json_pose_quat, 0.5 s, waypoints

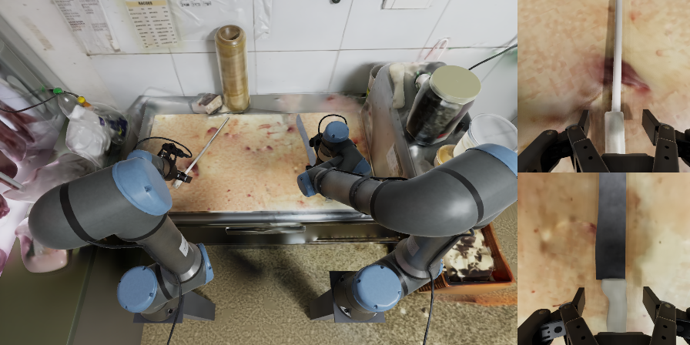R 443 -253 40, 1 0 -100, 22 -98 0, 71. L 456 310 42, 33 -17 -93, -45 -89 0, 66. Camera -108 -28 1092, 48 2 -88, 0 -100 -2
{"right": {"position": [0.443, -0.253, 0.040], "rotation": [0.002, -0.994, -0.109, -0.003], "gripper": 0.071}, "left": {"position": [0.456, 0.310, 0.042], "rotation": [0.046, 0.955, -0.225, 0.185], "gripper": 0.066}}

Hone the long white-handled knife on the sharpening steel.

{"right": {"position": [0.442, -0.253, 0.033], "rotation": [-0.001, -0.994, -0.109, 0.000], "gripper": 0.030}, "left": {"position": [0.456, 0.310, 0.038], "gripper": 0.026}}
